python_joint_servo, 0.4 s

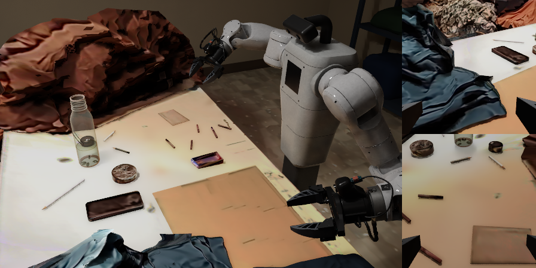R joints 11 56 -7 -129 54 31 49, 256 -414 179, 75 31 -58, 39 -92 1, 89. L joints 122 -78 -164 -124 -22 31 -81, 258 416 187, 90 -35 -28, -37 -93 -4, 90. Camera 631 957 789, -23 -82 -52, -96 27 0
right.servo_j([0.198, 0.982, -0.117, -2.244, 0.947, 0.542, 0.853])
right.gripper.move(0.089)
left.servo_j([2.128, -1.360, -2.871, -2.160, -0.378, 0.535, -1.407])
left.gripper.move(0.090)

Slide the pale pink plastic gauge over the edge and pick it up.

right.servo_j([0.190, 0.899, -0.148, -2.204, 0.859, 0.455, 0.854])
right.gripper.move(0.080)
